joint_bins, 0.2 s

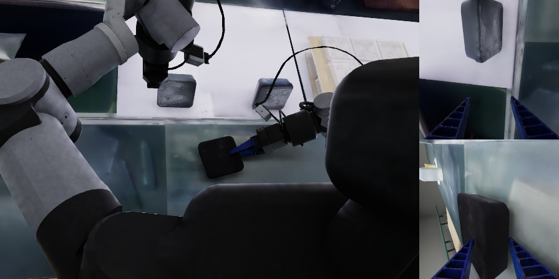R joints -45 -30 42 -37 -118 77 -120, 336 -61 25, -11 87 -48, 12 -47 -88, 47. L joints -70 49 -50 -87 62 88 130, 489 179 182, 23 -1 -97, -97 0 -23, 55. Camera -6 200 867, 41 -20 -89, -8 -98 18

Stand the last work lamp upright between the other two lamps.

126 129 128 133 128 129 126 49 133 144 134 113 135 131 129 137
